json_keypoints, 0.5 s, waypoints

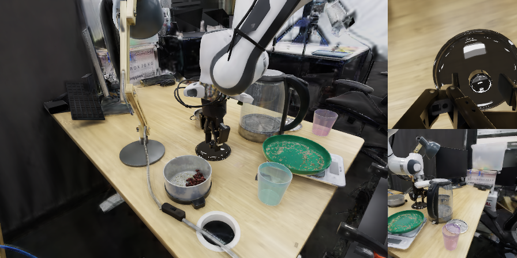R 601 97 25, 0 0 -100, -97 24 0, 54. Camera 209 526 406, 66 -58 -49, -67 -74 -2
{"arm": {"points": [600.8, 96.7, 145.2, 636.8, 88.1, 25.2, 564.7, 105.6, 25.2]}}

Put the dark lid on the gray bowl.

{"arm": {"points": [599.5, 97.8, 147.3, 635.7, 89.3, 27.3, 563.1, 106.6, 27.4]}}
